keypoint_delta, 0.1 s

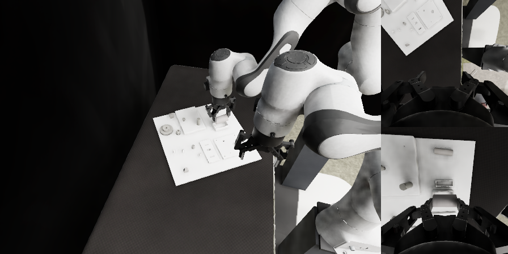R 137 814 774, 10 99 3, 94 -11 33, 55. L 190 585 388, 0 100 1, 97 0 -26, 85. Camera 890, 0 75 66, 100 0 0

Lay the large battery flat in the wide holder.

R499500497537496512462504486
